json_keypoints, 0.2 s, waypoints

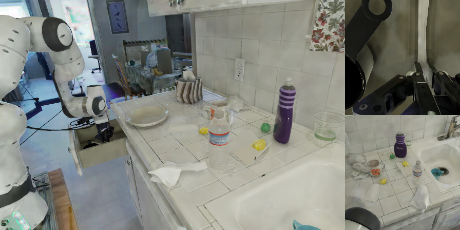R 377 423 -159, 0 1 -100, 84 54 0, 13. Camera 165 -685 460, 46 79 -41, 84 -54 -8
{"arm": {"points": [377.6, 421.7, -38.6, 363.7, 413.6, -158.6, 391.2, 431.4, -158.5]}}

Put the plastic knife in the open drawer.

{"arm": {"points": [377.6, 421.7, -38.6, 358.3, 410.1, -158.6, 396.7, 435.0, -158.5]}}
